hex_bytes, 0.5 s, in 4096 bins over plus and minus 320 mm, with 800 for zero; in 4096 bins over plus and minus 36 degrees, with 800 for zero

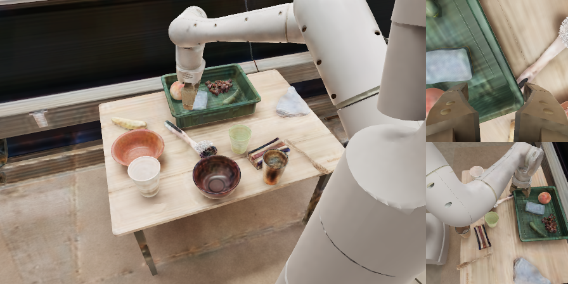R -75 635 804, -4 100 5, -16 4 -99, 97. Camera 754, 0 72 69, 100 0 0

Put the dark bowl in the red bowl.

9D1AD87CE674872819693
